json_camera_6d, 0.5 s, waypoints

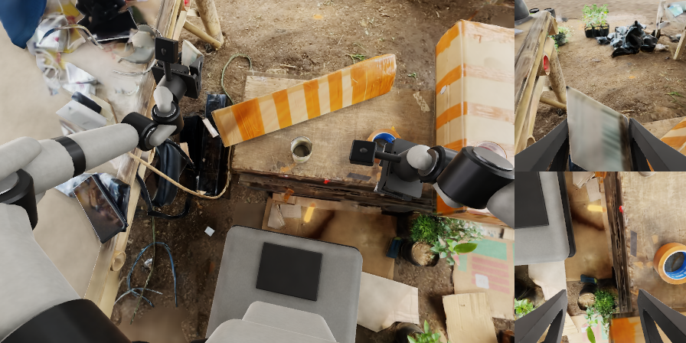R 268 13 603, -9 24 97, 28 -92 25, 57. L -160 -272 678, 29 -82 49, 96 28 -9, 46. Camera 919, -10 -25 -96
{"right": {"position": [0.268, 0.013, 0.603], "rotation": [-0.954, -0.298, -0.018, 0.284, -0.925, 0.254], "gripper": 0.057}, "left": {"position": [-0.160, -0.272, 0.678], "rotation": [0.060, -0.495, -0.867, 0.956, 0.278, -0.093], "gripper": 0.046}}

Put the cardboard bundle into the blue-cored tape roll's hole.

{"right": {"position": [0.213, -0.061, 0.609], "rotation": [-0.680, -0.648, -0.344, 0.479, -0.747, 0.460], "gripper": 0.058}, "left": {"position": [-0.039, -0.226, 0.657], "rotation": [0.118, -0.101, -0.988, 0.723, 0.690, 0.016], "gripper": 0.003}}
